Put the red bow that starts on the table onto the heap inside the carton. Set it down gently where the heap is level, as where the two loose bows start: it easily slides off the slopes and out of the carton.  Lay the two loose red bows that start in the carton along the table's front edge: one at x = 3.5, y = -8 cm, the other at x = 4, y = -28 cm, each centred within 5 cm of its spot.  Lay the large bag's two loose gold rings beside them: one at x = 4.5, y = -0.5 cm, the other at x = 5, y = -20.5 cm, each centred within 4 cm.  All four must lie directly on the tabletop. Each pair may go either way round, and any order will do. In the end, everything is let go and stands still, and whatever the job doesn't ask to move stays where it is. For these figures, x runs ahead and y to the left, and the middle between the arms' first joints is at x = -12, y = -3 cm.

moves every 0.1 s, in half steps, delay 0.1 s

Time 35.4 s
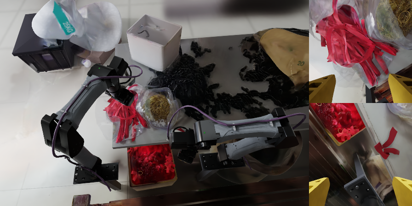C559 R535701311493598519538485591083 L461682364508597523586505449067

R459576464493466494500 L555510519500518500500
R469556470494472496500 L542506516500514500500
R469560477494472496500 L547508516498516501495
R470568478494470496500 L549510515498518501495
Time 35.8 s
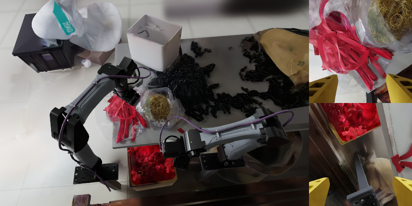C559 R530712307495599516526486596083 L468686366509598520582505443062

R475584479492466493500 L557514513496522502500
R480566481493470494500 L544512510496518502500
R476564482492470497500 L544512510496518502500
R474568481492468497500 L549510511496520500500
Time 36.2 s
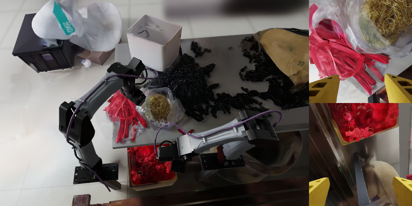C559 R527724305497599513512488599083 L475689368508598517577505436058

R476584482492464493500 L557514509496522500500
R483568486493470494500 L548514504494520501500
R483566488494472496500 L545514501494518501493
R481570491492474497500 L545512501493518499493
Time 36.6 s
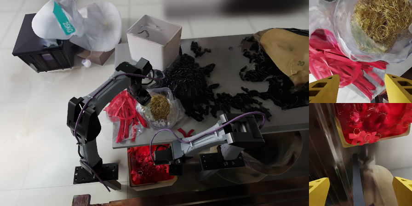C559 R523736304499599510499490599083 L482692370508598516572505430055

R484588494493474494500 L549514502491520500500
R491568495493478494500 L538512496491516500500
R494564501495486498500 L532512494491516500500
R492558506496492502500 L529508491491514500500
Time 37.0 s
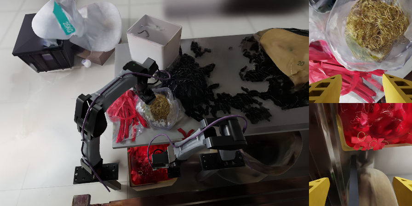C559 R522747303501600509489491599083 L487694372509599515567505426052

R498564510 L530506493491514500500
R504558509 L526508490491512500500
R501542506 L519510485489510501500
R498534505 L515508484489510501500
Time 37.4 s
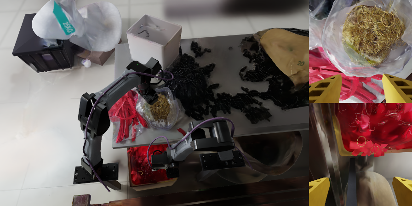C559 R521755304500600508487492599083 L491695373510598514564505424052

R503530505 L516506486489510501500
R507530506 L516506486489508501500
R511528506 L515506484489508501500
R513526505 L514506483489508501500
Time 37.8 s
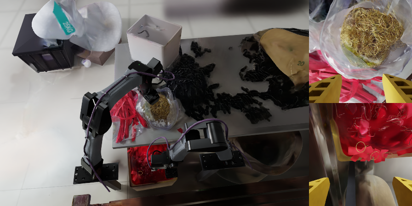C559 R519759304498600508487492599083 L492696374510599514563504422052

R514524507497498495500 L514506483489508501500
R516524506497498495500 L515506484489508501500
R515520504497498495500 L512504483489508501500
R516516501497498495500 L508504483490508502500
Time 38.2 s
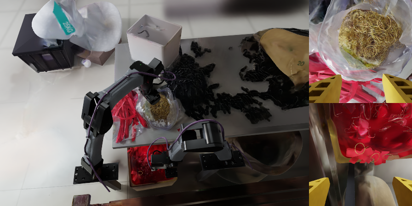C559 R519762305498600508487492599083 L494696374510599513562504422052

R516510501497498495500 L505504482490506502500
R518508501497498493500 L505502482490506502500
R521508502498498492500 L506504484490506502500
R521508502498498492500 L504504485492504502500
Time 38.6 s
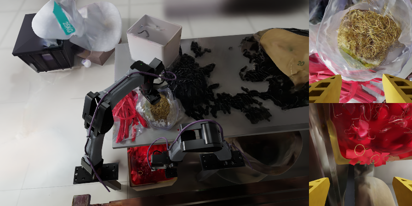C559 R519763305497600508487492599083 L494696373510599512561503421052

R518508501498498492500 L501504488494502501500
R513506500497498495500 L498500492
R509502500 L501500497
R504500500
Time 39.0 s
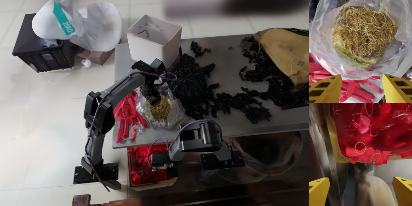C559 R520764305499600507486493599083 L494697372509599508560501420052

hold
hold
hold
R503520503 L508512503497508503500
R503542505501496497500 L515526504495514509500
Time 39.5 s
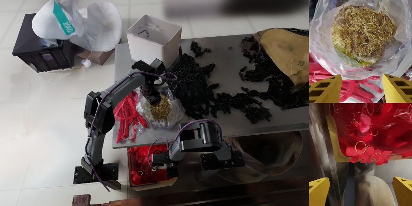C559 R521764305500600507486493599083 L495697372509599508560501420052

R500558509502494499500 L521544503491522515500
R486560509500492504500 L519552498489528518500
R470538507501494513500 L507538497492522517500
R460528505500496515500 L497528497494516516500
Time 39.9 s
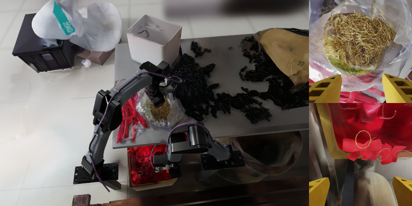C559 R526773307507599507483494598083 L500704373506600503551499414052

R455524503501498517500 L491522500497512512500
R460528503500498515500 L493526503501508511500
R466528502501500513500 L492532502500506509500
R466522502501500511500 L492532502502504508500
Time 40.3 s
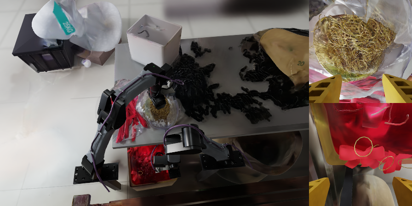C559 R525778307505600507482494598083 L501707372503600499546498411052

R463514501501500511500 L490528502502502508500
R463510501501500511500 L488532503502502508500
R468512502501500511500 L489534505503500507500
R472514502501500511500 L489538505503500507500
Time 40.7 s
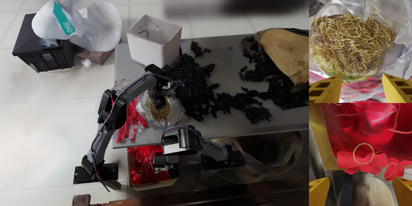C559 R524780307504600507481494598083 L501709372502600499545498411052

R474516501500500509500 L489536505503500507500
R474514501500500509500 L490530507504500505500
R471508500501500511500 L492526506504500505500
R471504500501500511500 L489522505503500505500
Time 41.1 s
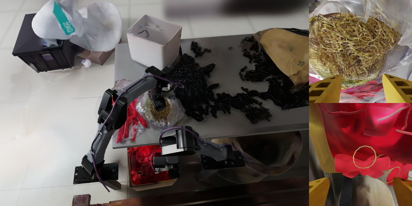C559 R525783307504600507481494598083 L501712371502600498545498411052

R472500502501500511500 L490514507504500505500
R474500501502500508500 L489514505503500505500
R476500500502500508500 L489514505503500505500
R477500502501500506500 L489514505503500507500
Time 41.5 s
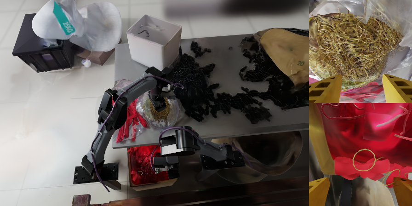C559 R524783307503600507481494598083 L501713372502600499545498411052

R478500501501500506500 L490512502503500505500
R485500500 L491510504
R494502501 L495506503
hold
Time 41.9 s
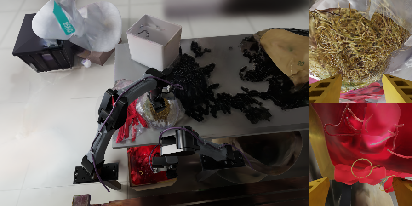C559 R521783307500600507481493598083 L500714372500600500545500411052

hold
hold
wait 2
R500502500 L497506499
R500504500 L497510499
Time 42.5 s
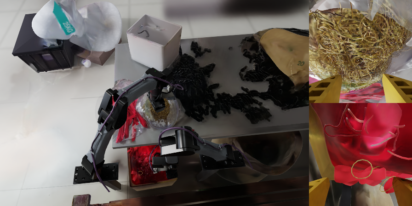C559 R521783307500600507481493598083 L500715372500600500545500411052

R501506502 L497514499
R501506502 L500510500
R500506500 L500516500
R498506501 L499520498
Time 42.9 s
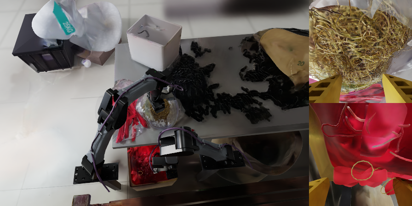C559 R521784307500600507481493598083 L500715372499600500545500410052

R498504501 L499522498
L498520496
L498520496
R501500502500500500495 L498520496498500501495
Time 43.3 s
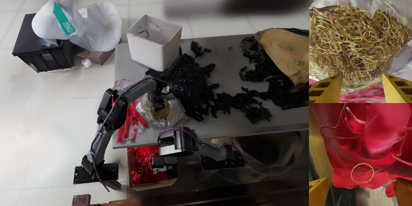C559 R521784307500600507481493598083 L500716372500600500545500410052

R501500502500500500495 L498520496498500501495
R501500502500500500492 L498520496496500502492
R501500502500500500492 L498520496496500502492
R503500501500500500492 L498520496496500502492
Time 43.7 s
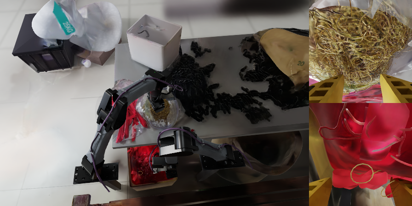C559 R521784307500600507481493598074 L500716372500600501544501410043

R502500499500500500492 L498520496496500502492
R502500499500500500492 L498520496496500502492
R503500501500500500492 L498520496496500502492
R504500500500500500492 L498520496496500502492
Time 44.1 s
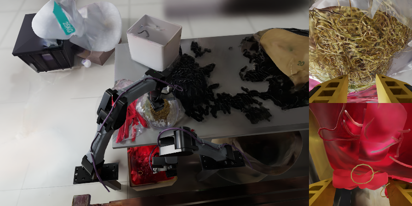C559 R521784307500600507481493598064 L500716372500600501544501410032

R504500500500500500492 L498520496496500502492
R504500500499500498495 L498520496496500502492
R506500499499500498506 L498520496496500502495
R506500499 L498520496496500502495
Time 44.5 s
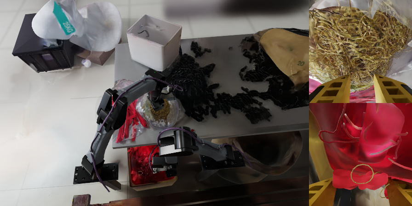C559 R520784307499600507481493598063 L500716372500600501544501410028

R506500499 L498520496496500502506
R504500500 L497520495
L498520496
L497520495
L498520496
L498520496
L498520496
L497520495
L497520495
L498520496
L498520496
L498520496
R502474499 L498520496
R502450499 L498520496
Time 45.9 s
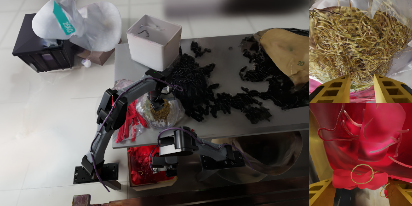C559 R521784307500600507481493598063 L500716372500600501544501410028

R498420496 L498520496
R486400493 L500520496
R484420494 L499520494
R492422488 L498520496
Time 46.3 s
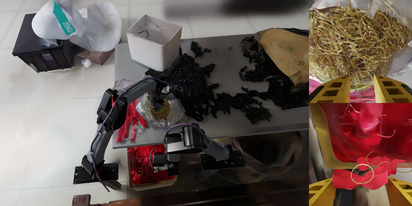C559 R522775307500600507481493598063 L500716372500600501544501410028

R510422484 L498520496
R515406480 L498520496
R505422478 L498520496
R506422480 L498520496
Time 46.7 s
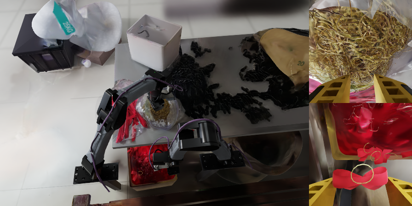C559 R522763306499600507481493598063 L500716372500600501544501410028

R518422483 L498520496
R520406482 L498520496
R512420483 L498520496
R518416487501518497500 L498498496
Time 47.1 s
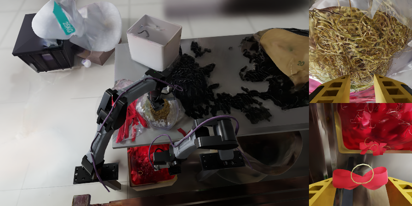C559 R523752305499600507481493598063 L500716372500600501544501410028

R524408491501534497500 L499478498
R522388496500546500500 L500452500
R515374500502554504500 L501428502499500498500
R520376506501556502500 L498398492505500491500
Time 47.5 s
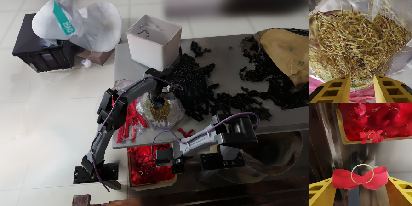C559 R527739304501600507494493600063 L500713373501600501544501410028

R532384512500560500500 L493384481505500487500
R543396522501560497500 L487400453504516489500
R548404533501562497500 L489402437507530490500
R551418540499562498500 L487420414505542491500
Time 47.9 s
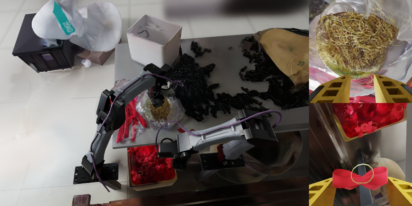C559 R531724306502600507520493598063 L499705371502600503542502409028

R551430545500560500500 L490448401502550495500
R537448532501544502500 L498468424502540495500
R536456536502542504500 L504474432503540492500
R540462543500544504500 L504474432506540489500
